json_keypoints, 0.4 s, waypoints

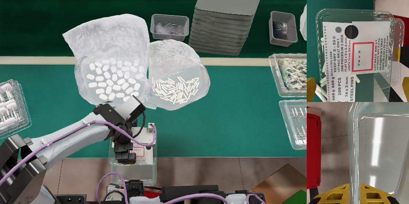R 73 43 -70, 49 1 -87, 87 0 49, 7. L 199 47 64, -11 -27 -96, -99 1 11, 93. Camera 8 4 869, 40 -4 -91, -1 -100 3
{"right": {"points": [14.0, 41.3, 34.0, 61.8, 42.9, -76.8, 84.9, 42.8, -63.7]}, "left": {"points": [211.5, 78.9, 179.3, 142.5, 47.5, 70.5, 254.7, 45.9, 58.3]}}

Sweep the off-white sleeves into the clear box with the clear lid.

{"right": {"points": [9.5, 35.3, 34.9, 60.1, 37.0, -74.4, 77.5, 36.9, -64.5]}, "left": {"points": [207.1, 79.0, 178.7, 141.7, 47.8, 67.7, 254.0, 46.3, 59.1]}}
